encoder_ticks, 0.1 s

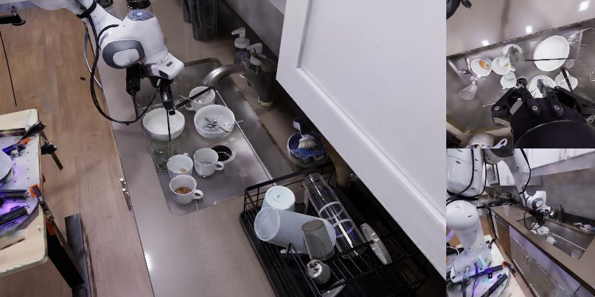R joints -1 20 0 -127 1 156 12, 594 -4 42, 15 2 -99, 21 98 5, 36. Camera 404 -938 805, 26 65 -72, 93 -38 0
2038,2273,2051,607,2060,3821,2181,36

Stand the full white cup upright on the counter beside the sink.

1990,2335,2066,661,2099,3828,2126,36
